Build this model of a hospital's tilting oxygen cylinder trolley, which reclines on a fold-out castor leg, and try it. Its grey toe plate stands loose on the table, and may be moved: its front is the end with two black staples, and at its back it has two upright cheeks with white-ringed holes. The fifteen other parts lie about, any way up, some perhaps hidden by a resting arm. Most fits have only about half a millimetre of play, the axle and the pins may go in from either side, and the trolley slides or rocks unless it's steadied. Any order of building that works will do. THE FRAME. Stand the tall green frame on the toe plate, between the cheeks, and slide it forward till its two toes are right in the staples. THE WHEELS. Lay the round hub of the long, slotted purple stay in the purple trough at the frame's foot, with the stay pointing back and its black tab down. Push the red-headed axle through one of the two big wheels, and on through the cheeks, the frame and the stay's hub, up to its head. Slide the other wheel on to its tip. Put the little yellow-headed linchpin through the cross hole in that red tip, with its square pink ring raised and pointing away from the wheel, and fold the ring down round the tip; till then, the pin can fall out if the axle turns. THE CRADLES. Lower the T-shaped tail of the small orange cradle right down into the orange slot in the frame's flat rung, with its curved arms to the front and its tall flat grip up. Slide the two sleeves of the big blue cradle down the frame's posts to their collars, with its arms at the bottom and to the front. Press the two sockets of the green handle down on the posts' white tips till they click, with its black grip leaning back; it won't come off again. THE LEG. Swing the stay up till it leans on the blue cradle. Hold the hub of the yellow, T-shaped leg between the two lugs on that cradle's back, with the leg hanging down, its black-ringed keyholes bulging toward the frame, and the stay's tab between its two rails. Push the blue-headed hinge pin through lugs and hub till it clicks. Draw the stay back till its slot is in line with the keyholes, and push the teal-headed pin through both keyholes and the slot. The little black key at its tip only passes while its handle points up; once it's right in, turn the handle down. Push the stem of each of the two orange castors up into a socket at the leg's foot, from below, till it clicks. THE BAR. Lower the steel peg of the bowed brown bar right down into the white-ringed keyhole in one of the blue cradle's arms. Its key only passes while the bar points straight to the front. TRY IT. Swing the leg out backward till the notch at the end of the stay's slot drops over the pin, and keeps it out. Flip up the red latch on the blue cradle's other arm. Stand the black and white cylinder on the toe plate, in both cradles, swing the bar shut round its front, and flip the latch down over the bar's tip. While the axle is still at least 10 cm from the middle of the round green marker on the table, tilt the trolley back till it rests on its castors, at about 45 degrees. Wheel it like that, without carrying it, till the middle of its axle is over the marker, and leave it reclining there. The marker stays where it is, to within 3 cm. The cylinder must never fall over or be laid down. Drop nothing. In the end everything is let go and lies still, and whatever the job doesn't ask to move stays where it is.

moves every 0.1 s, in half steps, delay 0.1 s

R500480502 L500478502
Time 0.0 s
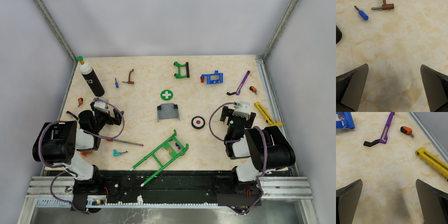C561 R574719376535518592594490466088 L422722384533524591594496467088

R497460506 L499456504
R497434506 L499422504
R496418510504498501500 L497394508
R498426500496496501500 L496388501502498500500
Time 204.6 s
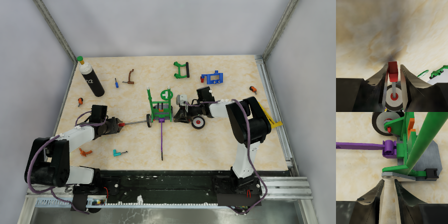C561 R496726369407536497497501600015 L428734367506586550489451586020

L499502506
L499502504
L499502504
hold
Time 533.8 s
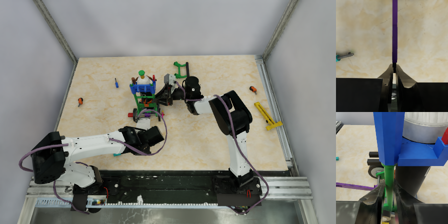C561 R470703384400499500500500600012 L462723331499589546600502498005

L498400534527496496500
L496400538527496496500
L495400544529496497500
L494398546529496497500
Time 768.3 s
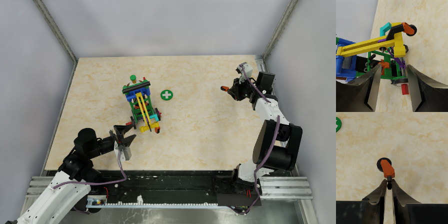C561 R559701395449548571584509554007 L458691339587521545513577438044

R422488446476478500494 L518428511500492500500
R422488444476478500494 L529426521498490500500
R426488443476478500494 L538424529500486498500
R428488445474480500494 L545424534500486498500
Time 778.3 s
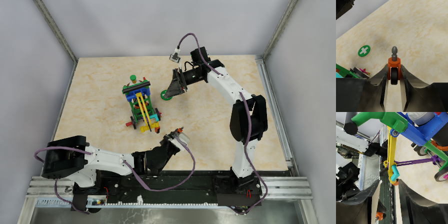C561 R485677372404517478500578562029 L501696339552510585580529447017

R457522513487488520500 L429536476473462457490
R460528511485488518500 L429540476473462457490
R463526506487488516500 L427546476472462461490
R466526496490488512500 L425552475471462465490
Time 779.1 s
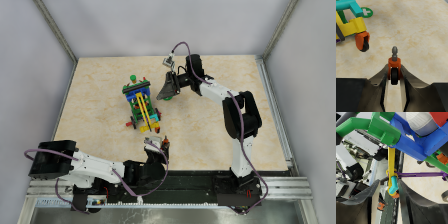C561 R478681372405501469484582555029 L487704331531517593593476473017

R478528486493492505500 L396544515488474490490
R481522491493494503500 L423532513494480499490
R478522488496496501500 L430528519497482506490
R475520482 L436524522498484510490
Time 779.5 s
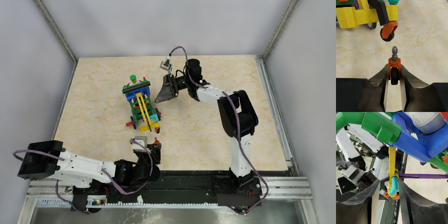C561 R476682370406499466480583552029 L479707331527521594592465481017

R471522477496498499500 L433520523498486510490
R471524479494498499500 L440518520498488510490
R474520487 L449520514500492512490
R480518497 L455522513500494514490
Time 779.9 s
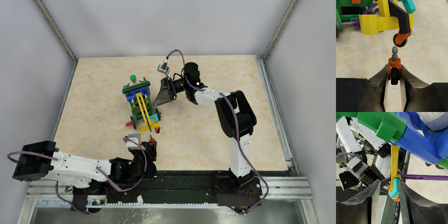C561 R474683366407498463478583551029 L474706334523521595591460487017

R483520503494504499500 L455522513499494516490
R485522506494504497500 L457516515497494516490
R485522506494504497500 L462514512498496514490
R485524506492504497500 L466520509499498518490
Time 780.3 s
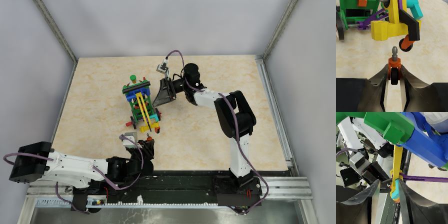C561 R474683365407497462476582552029 L471706336521521595590458489017

R485524506494504497500 L469524505499498520490
R489518504494504497500 L471528503500498522490
R493506505 L473526504500498522490
R497498504 L473526502501498520490
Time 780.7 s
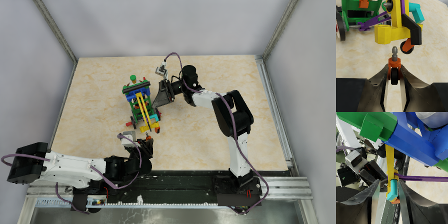C561 R473686365407498463478584549029 L470705336521521595590457490017

R499498504 L473526502501498520490
L475524502501498520490
L479518503499498516490
R502496500 L488510502500500510490
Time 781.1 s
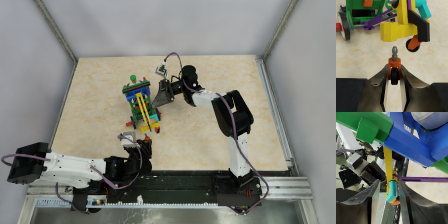C561 R472686366407498464479584549029 L468708336519523595592463490017

R502496498 L494504501501500506490
R502496498
R502496498
R502496498 L502496500
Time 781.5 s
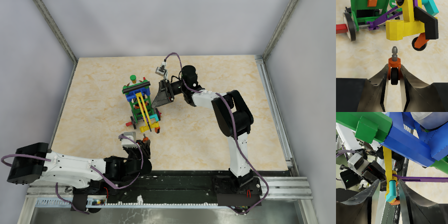C561 R472686366407498464479584549029 L467709336519524595594466490017

R502496498 L502496500
R502496498 L504496501
R502496498 L504496501
R500496498 L504496501
R502496500 L504496501
R502496500 L504496501
R500496500 L502496500
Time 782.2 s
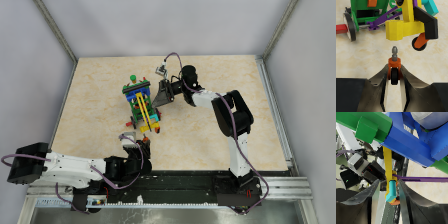C561 R472686366407498464479584549029 L467709336519523595594466490017

R500496500
hold
hold
R491500490500502502500
R483504483499504504500
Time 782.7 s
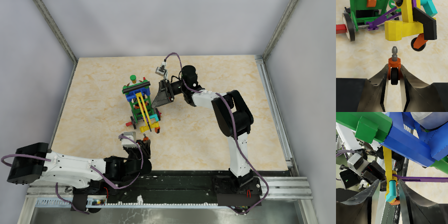C561 R472686366407498464479584549029 L467709336519523595593466490017

R476506474499506506500
R470502473499506506500
R475498482501504506500
R477494490501504506500
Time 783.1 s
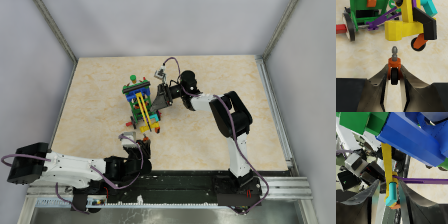C561 R469688361407496465478584549029 L467709336519523595593466490018

R479496494501506504500
R479502494
R481506495
R481504493
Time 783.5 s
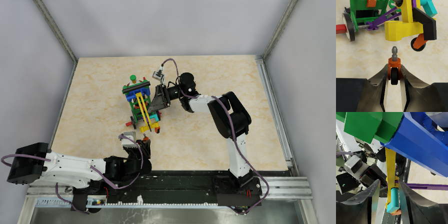C561 R467687360406495466477584550029 L467709336519523595593466490018

R481504495
R481504495
R483504495
R488504498
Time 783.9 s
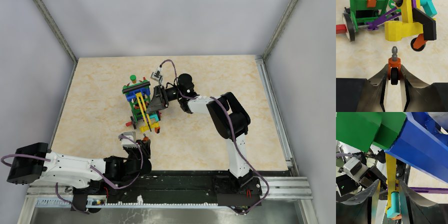C561 R466687359406495466477584550029 L467709336519523595593466490018

R492504501
R494504501
R494504501
R494504501
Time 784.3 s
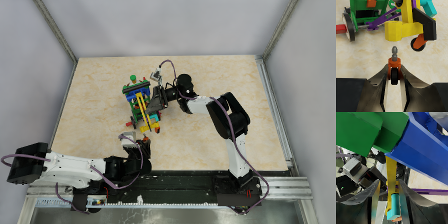C561 R465687359406495466477583550029 L467709336519523595593466490018

R494504501
R494504499
R496504499
R498504500
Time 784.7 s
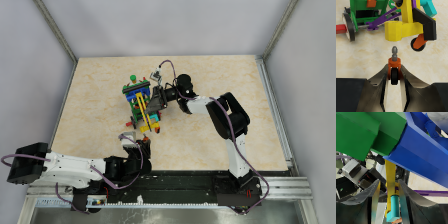C561 R464687359406495467478584550029 L467709336519523595593466490018

R500504500
R502504500
R502504500
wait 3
R500502500500498500470
R500502500500498500470
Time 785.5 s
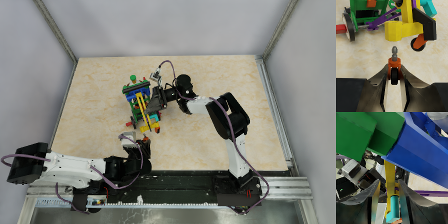C561 R464687359406495467478584550019 L467709336519523595593466490018

R500502500500498500482
R500502500500498500489
R500502500500498500489
R500502500500498500489
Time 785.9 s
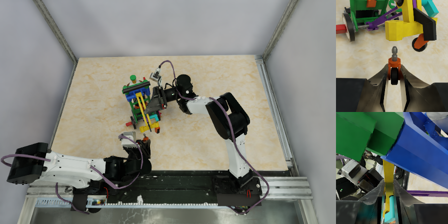C561 R464687359406495467478584550012 L467709336519523595593466490018

hold
hold
hold
hold
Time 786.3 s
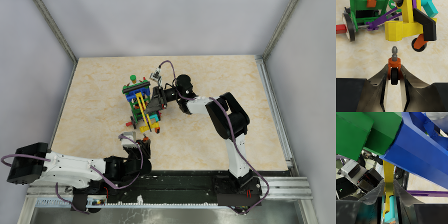C561 R464688359406495467478584550012 L467709336519523595593466490018

hold
hold
L498498502
L496494501
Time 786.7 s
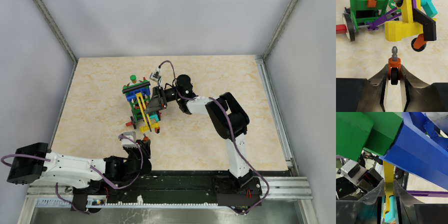C561 R464688359406495467478583551012 L467709337519523595593466490018

L495490505
L493490507
L494494509
L495496507
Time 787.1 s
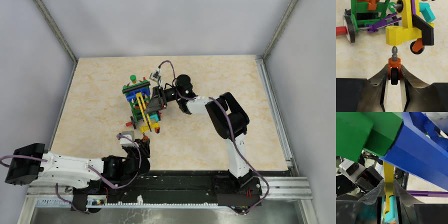C561 R464688359406495467477583551012 L466707337519522596593463490018

L499498506
L499498506
L501496506
L501494506
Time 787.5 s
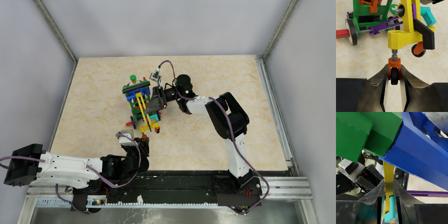C561 R464687359406495467478584550012 L466706338518522596593465491018

L501494508
L501492508
L501492508
L501492506
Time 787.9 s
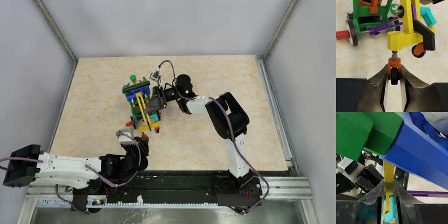C561 R464687360406494468478584550012 L465706339519523595593466490018

L501494504
L501494504
L501494504
L501494504
L501494504
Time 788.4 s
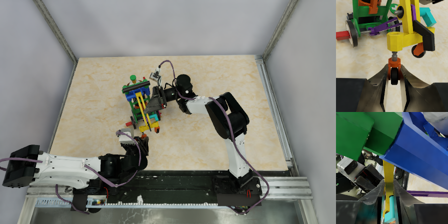C561 R464687360406494468478584550012 L465705339519523595593466490018

L501494504
L502494502
L502494502
L502494502
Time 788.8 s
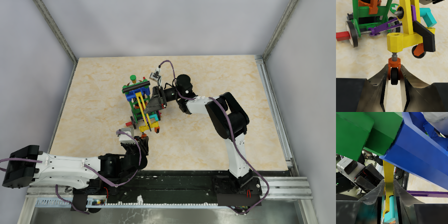C561 R464687360406494468478584550012 L465705339519524595594466490018

L502494502
L502496500
L502496500
L502496500
L502496500
hold
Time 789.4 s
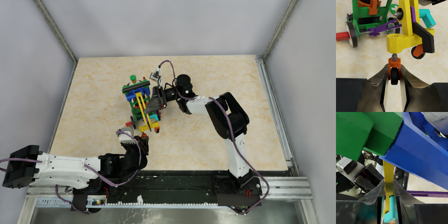C561 R464687359406495467478584550012 L466705339519523595593466490018

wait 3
L498500502
L497496504
L497494506
L497492506
L497492506
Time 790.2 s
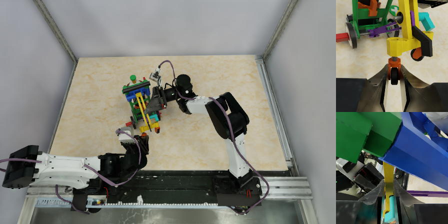C561 R464688359406495467478584550012 L465704340519523595593465490018

R500502500 L497492506
L497492508
R502504498 L497490508
R503504496 L497488508
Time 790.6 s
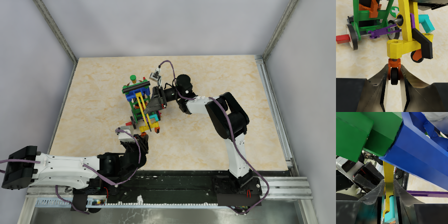C561 R464687360406495467478584550012 L465703340519523595593465490018

R503504496 L497488508
R503506494 L499488508
R503506494 L499486508
R503506494 L499488506
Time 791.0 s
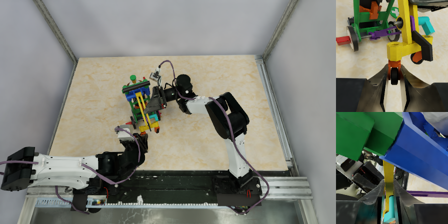C561 R464687360405494468478584550012 L465703341519524595593466490018

R503506494 L499488506
R503504494 L499490504
R503504494 L499490504
R503504496 L499492504
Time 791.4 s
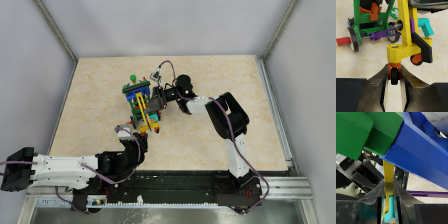C561 R464688359406494468478583551012 L465703341519524595593466490018

R503504496 L499492504
R503504496 L499492504
R502504498 L499492504
R502504498 L499492504
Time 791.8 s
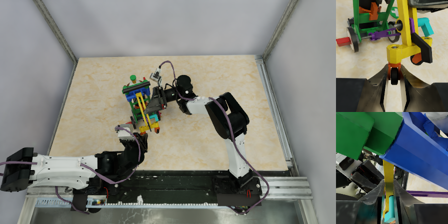C561 R464688359406494468477583551012 L465703341520524595594467489018

R502504498 L499492504
R500504498 L499492504
R500504498 L499492504
R500504498 L499492504
R500504498 L499492504
R501504496 L500492502
R501504496 L500492502
R501504496 L500492502
R501504496 L500494502
R501504496 L500494502
R501504496 L500494502
R501502496 L500496500
R500502498
L500498500
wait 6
L500498500500498498533
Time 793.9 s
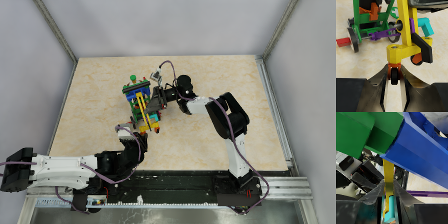C561 R464688360405494468478583551012 L465702341520524595594467489018

L500498500500498498533
L500504498500500500528
L506526491493508507500
R496500501 L509542485490514512500
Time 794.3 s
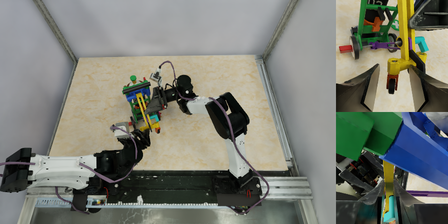C561 R465688359406494467477583551012 L463696344513517598592460495049

R495498503 L511546484487516516500
R495498503 L509546483487516516500
R495498503 L509544485489516516500
R495498503 L509536485490516512500
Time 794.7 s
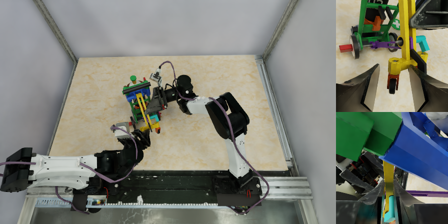C561 R465688359406495466477582552012 L464698343514519597592461494049

R495498503 L506534489492514513500
R495498503 L501524492494508509500
R495498503 L501510496499504506500
R497500504 L502496500
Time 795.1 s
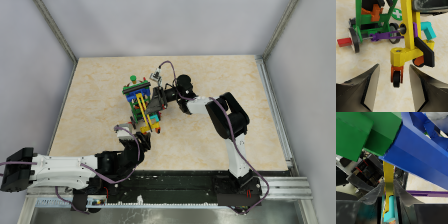C561 R465688359406495466477583551012 L464703342518524595593466491049

R498500502 L502492502
L500492502
L502492502
L502492502501498494500
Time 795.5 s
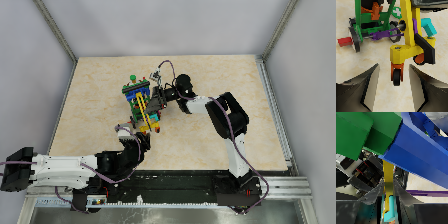C561 R464688359406495467478583550012 L464703342519524595594468490049

L502492502501498494500
L500492502
L500492502
L500494502
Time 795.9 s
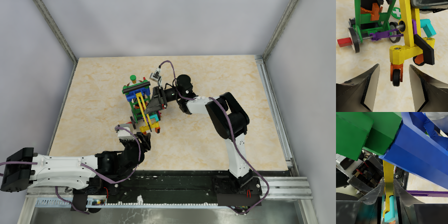C561 R464688359406495467478583550012 L464703342519524595594467490049

L500494502
L500494500
L500496500
hold
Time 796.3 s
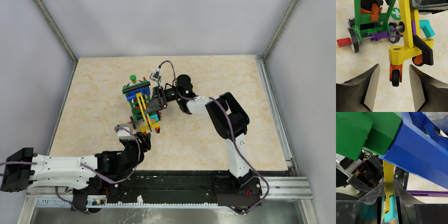C561 R464688359406495467478583550012 L464702342519524595593466490049

hold
hold
L495496491500500502500
L493492483
L487482469
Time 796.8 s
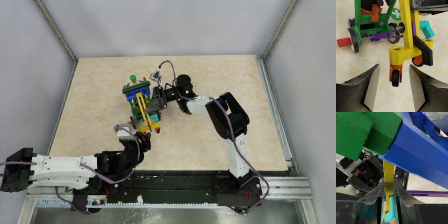C561 R464688359406495467478583550012 L464702341519524595593465490049

L483472459
L466458470499504506500
L446454483499508508500
L433464511498512510500
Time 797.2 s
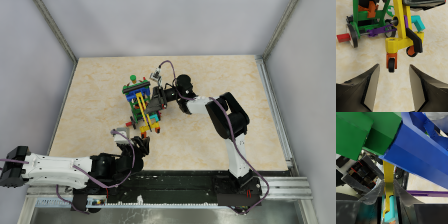C561 R464688359406495467478584550012 L463698335523524594592463487049

L438476530500518512500
L449498540499526520500
L465514537500536526500
L486512526498544524500
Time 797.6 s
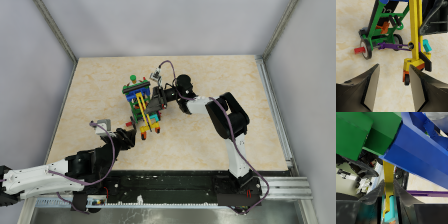C561 R464688359406495467478584550012 L448691343523522595591460488050

L501504518501546520500
L512502512499548516500
L514500511500548514500
L512496512500548510500
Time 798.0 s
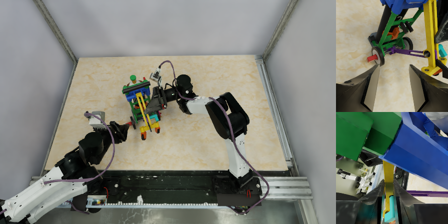C561 R464688359406495467478583550012 L443691348528524593592465482049

L512488512503548507500
L512478514506550503500
L513472518508552501500
L511464522508552501500
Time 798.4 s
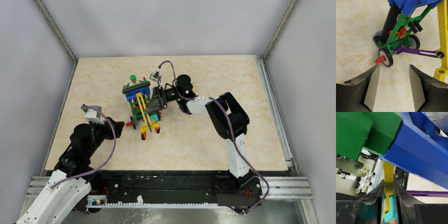C561 R464688359406495467478583550012 L436694353535530589591467475049

L510454526512554502500
L507440532516558501500
L500436536520558501500
L488436545520562501500
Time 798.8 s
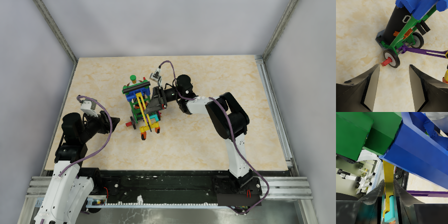C561 R464688359406495467478583550012 L431693359546534582587465466050

L484438548520564501500
L492442537522556502500
L493446529522554502500
L497454518518550499500
